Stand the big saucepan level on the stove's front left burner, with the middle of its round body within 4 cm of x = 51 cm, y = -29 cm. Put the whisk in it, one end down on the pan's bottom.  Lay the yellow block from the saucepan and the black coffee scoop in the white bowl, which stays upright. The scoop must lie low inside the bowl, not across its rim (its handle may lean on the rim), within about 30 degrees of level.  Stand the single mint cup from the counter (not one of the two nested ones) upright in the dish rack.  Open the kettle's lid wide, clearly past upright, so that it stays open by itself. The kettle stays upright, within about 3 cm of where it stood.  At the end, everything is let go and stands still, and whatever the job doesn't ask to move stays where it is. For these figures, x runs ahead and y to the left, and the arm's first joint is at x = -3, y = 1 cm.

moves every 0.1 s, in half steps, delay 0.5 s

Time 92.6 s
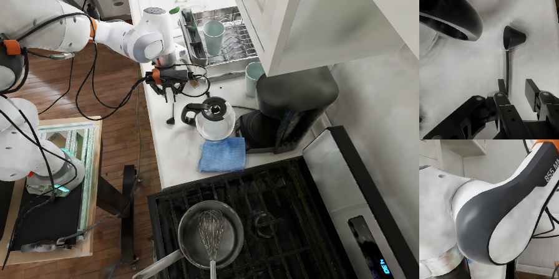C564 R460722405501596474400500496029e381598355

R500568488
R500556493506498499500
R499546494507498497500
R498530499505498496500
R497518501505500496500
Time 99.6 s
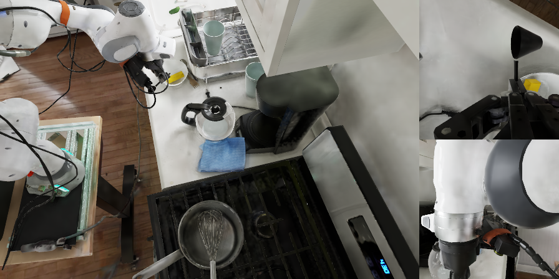C564 R452709421509599511441497581003e359593353

R540532576503512492497
R539526567505506496497
R543528574506504499497
R545532580506504499497
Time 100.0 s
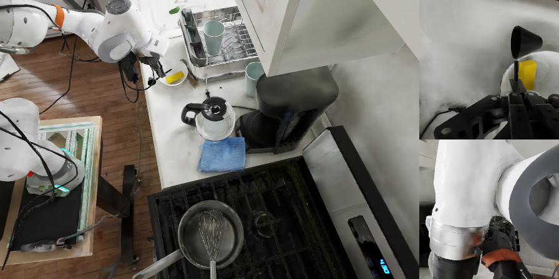C564 R453710428521597511461498592003e360593354

R543534583506504499497
R536538579
R528540572
R519544552
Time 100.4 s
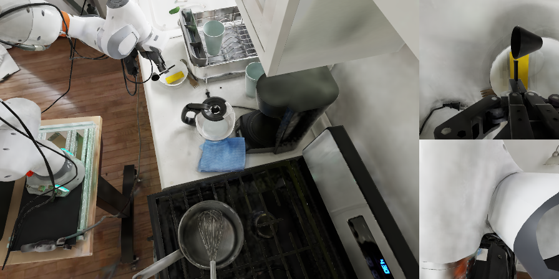C564 R456713437524597509464500593003e370595356

R513548532
R508550517
R506550509
R505536508
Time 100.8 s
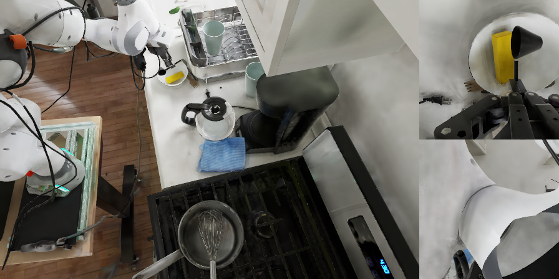C564 R461718447525596512465498594003e383599357

R504520509
R503508511
R503502511
R504502509501500494514
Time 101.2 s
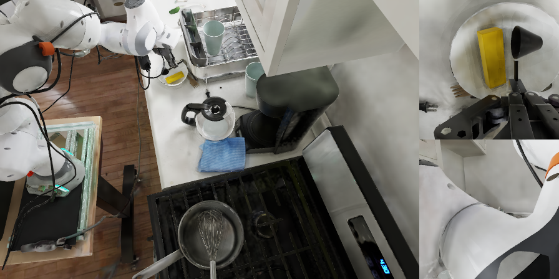C564 R463724450523597511466497594003e390602358

R504502509501500494512
R502502508500500496510
R501502506
hold
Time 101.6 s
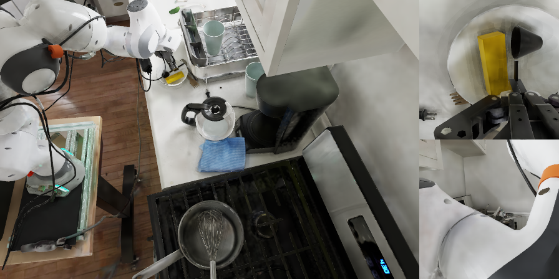C564 R463727450523597511466498594003e393604359

hold
hold
hold
hold
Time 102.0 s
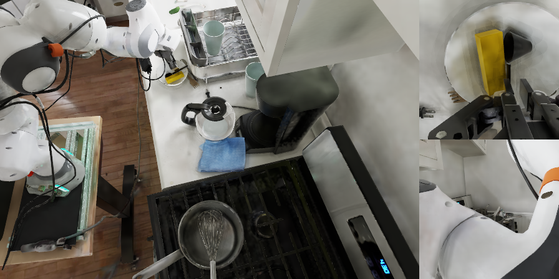C564 R463727451525596510466499594015e392604359

hold
hold
R494484499
R490468496
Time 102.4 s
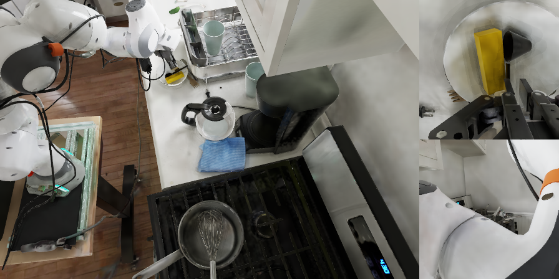C564 R463727451525596511466498594015e392604360

R487458490
R486452482
R491452450
R494454419
R498458393494496501509
R499458381496496500509
R499458381496496500506
R500446387491504506509
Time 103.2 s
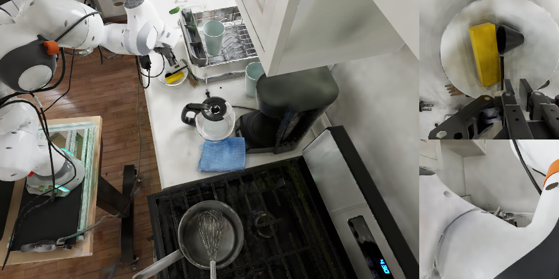C564 R464722452526596513467496594015e389602359

R501434392489510514509
R500412408486516522514
R502392426486518527508
R500388451488518528505
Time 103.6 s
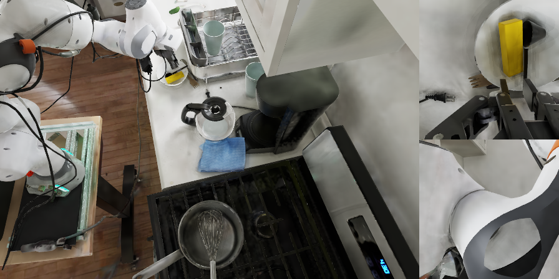C564 R467716440524596513467496594024e381598356

R497394470490516527500
R492432483493508522500
R487466490498504515500
R483492494500502512500
